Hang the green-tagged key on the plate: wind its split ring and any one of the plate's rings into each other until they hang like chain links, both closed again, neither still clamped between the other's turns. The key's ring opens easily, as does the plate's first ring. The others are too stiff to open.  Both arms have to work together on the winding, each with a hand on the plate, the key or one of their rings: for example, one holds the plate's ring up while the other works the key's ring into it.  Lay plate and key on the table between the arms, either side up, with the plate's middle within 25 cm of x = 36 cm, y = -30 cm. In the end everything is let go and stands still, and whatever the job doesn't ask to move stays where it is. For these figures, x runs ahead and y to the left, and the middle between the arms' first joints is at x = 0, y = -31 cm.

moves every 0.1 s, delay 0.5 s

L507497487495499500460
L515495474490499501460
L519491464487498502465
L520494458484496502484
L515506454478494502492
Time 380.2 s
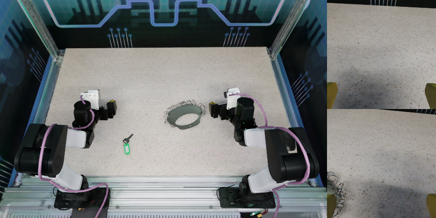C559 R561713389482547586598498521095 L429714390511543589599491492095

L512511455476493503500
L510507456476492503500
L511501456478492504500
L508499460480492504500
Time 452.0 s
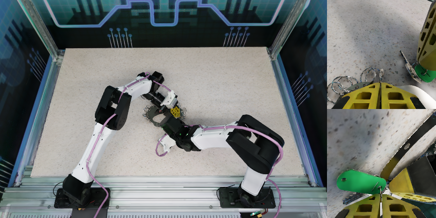C559 R512726368496572569435446552003 L514731378577543453448499414003

R502511501497500498498
R503511498497500498498
R505510496497500497498
R505510496497500497498
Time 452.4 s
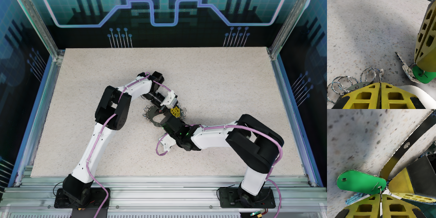C559 R512726369496572570435445552003 L514731378577543453448499414003

R505510495496499497498
R505510495496500497498
R506510495496500498498
R506510495496500498498
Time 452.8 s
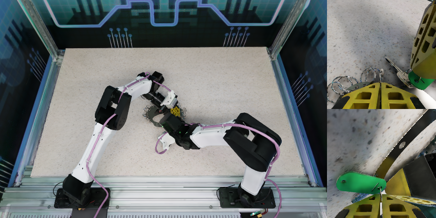C559 R512727370496571570435444552003 L514731378577543453448499414003

R506510494496500498498
R505510494496500498498
R505510494496500498498
R505497487495499492498
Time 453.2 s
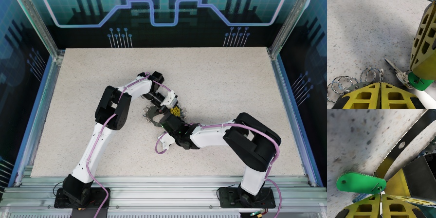C559 R511727371496571571435444552003 L514731378577543453448499414003

R504484480494499486498
R503482480494499487498
R501474476497500484498
R500466476501502482498
R496460478505504479498
R496463479509507477498
R501473479510509474498
R505478479511509473498
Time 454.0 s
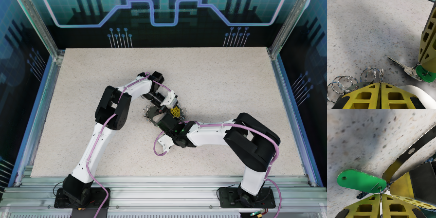C559 R512727366502577564428457554003 L514731378577543453448499414003

R510478487511507480498
R509476490512506482498
R507476491512504482498
R501478492512503483498
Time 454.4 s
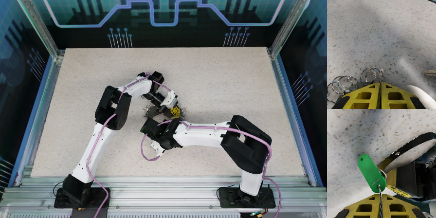C559 R505719360514575564421469554003 L514731378577543453448499414003

R502480492510501487498
R505479494510500488498
R503478496510500488498
R499479496510499488498
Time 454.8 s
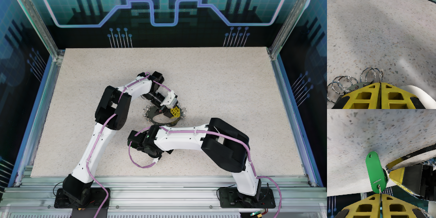C559 R504719355533568565420484558003 L514731378577543453448499414003

R497482494509498487498
R499481493509498487498
R500479495509497489498
R502479498508497491498
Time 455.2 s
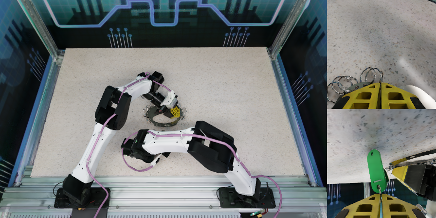C559 R503719352542562566420491560003 L514731378577543453448499414003

R503478500507496493498
R501478501507496495498
R500479501506496496498
R500480501506496496498
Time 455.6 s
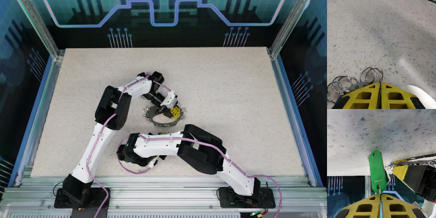C559 R502720350548556567421496561003 L514731378577543453448499414003

R499482501505496496498
R500485501504497497498
R500489501503498499498
R501493501
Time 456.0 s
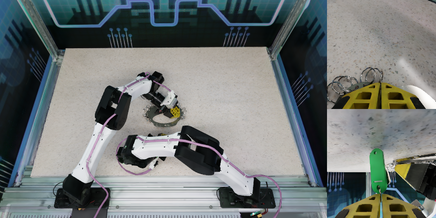C559 R502719350550553568421497561003 L514731378577543453448499414003

R500496500
R500497500
R500498499
R500498499
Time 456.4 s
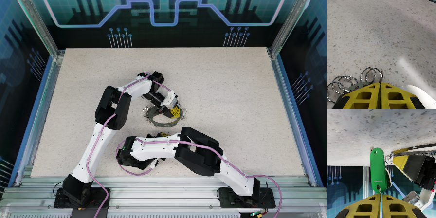C559 R502716350550549572419498558003 L514731378577543453448499414003

R500498499
R500498499
hold
hold
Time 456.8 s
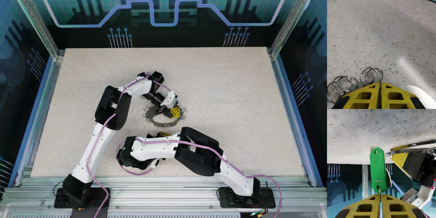C559 R502715350550547573418498558003 L514731378577543453448499414003

R501502500
R501502500
R501502500
R495507502498500500498
R490512505497500501498
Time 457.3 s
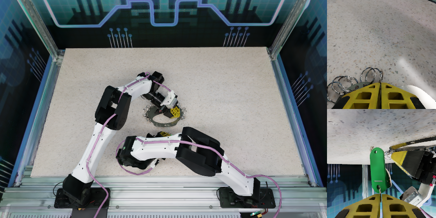C559 R502714350549548573418497558003 L514731378577543453448499414003

R491516510495500503498
R492520516492500505498
R499522519490500506498
R507521522489501507498
R511518521488500509498
R507516520487499513498
R505521518486498515498
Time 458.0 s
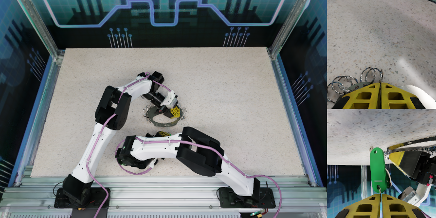C559 R500714351548549573418496557003 L514731378577543453448499414003

R502524518485498517498
R499526517485497519498
R497524518486496522498
R492517514490496518498
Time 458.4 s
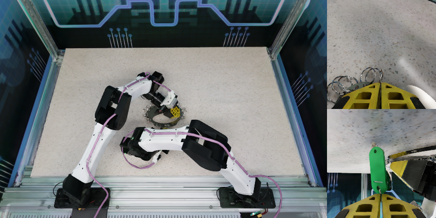C559 R505718357546557568419497558003 L514731378577543453448499414003

R490513515492495518498
R488511515494495518498
R492512514493495517498
R491508514496497514498
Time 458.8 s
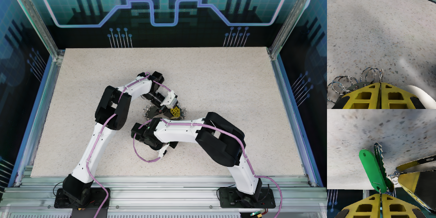C559 R511723361540571558420496560003 L514731378577543453448499414003

R489505514497497513498
R489504513498496512498
R492504513498497512498
R494502515498497512498
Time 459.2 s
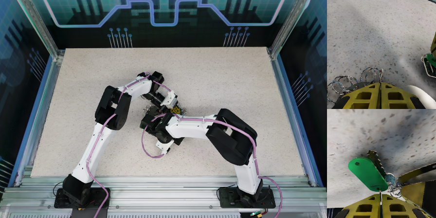C559 R513726363529580552420491559003 L514731378577543453448499414003

R493502515499497513498
R491502513499497511498
R489501511500497509498
R487501509500497508498
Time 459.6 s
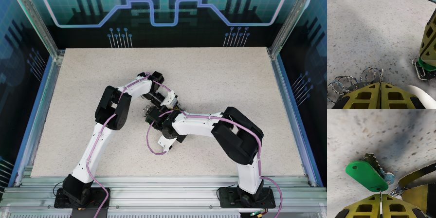C559 R514728365522584549420487559003 L514731378577543453448499414003

R488501509501498507498
R489500509501498507498
R490500509501499507498
R491500508501499506498
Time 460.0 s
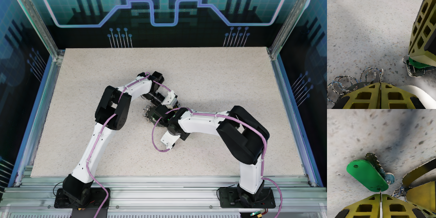C559 R516728367518586547421485559003 L514731378577543453448499414003

R493500506501499504498
R495500503
R497500502
hold
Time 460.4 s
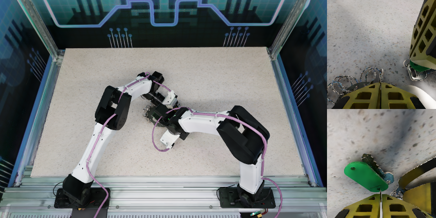C559 R515728367515587547420483558003 L514731378577543453448499414003

hold
hold
R502501499
R502501499
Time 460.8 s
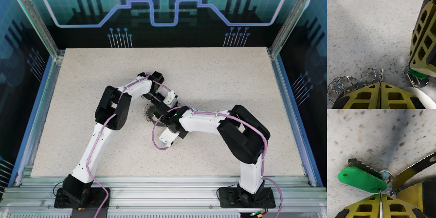C559 R513728369511587547420479557003 L514731378577543453448499414003

R502501499
R502501499
R502501499
hold
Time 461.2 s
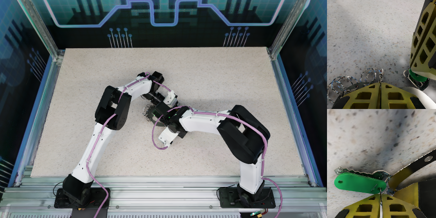C559 R513728369510587548421478557003 L514731378577543453448499414003

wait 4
R501499503501501500498
R500497506503502500498
R500496509504502501498
R500495510505503501498
R499495510505502501498
R498494511506502501498
R498493513506502501498
R498494512506502501498
R498493513506502500498
R498492514507502500498
R497493513506502500498
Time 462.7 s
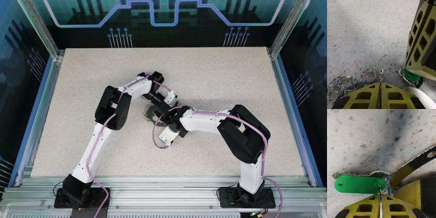C559 R513728370511587549421478557003 L514731378577543453448499414003

R496493512506501501498
R495494510505501501498
R495495509504501501498
R495495509504501501498
